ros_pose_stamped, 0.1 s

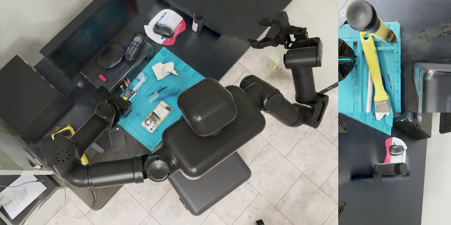R 259 -440 248, 74 32 -59, 38 -93 -2, 94. L 319 219 23, 1 0 -100, 28 -96 0, 1. Camera -36 206 1445, 16 -12 -98, -57 -82 0
right_pose: {position: {x: 0.2590, y: -0.4403, z: 0.2478}, orientation: {x: -0.876, y: -0.168, z: -0.442, w: 0.096}}
right_gripper: {position: 0.0944}
left_pose: {position: {x: 0.3188, y: 0.2191, z: 0.0229}, orientation: {x: 0.990, y: 0.141, z: 0.003, w: 0.001}}
left_gripper: {position: 0.0013}

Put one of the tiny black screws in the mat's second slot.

left_pose: {position: {x: 0.3178, y: 0.2191, z: 0.0210}, orientation: {x: 0.990, y: 0.140, z: 0.000, w: -0.001}}
left_gripper: {position: 0.0134}
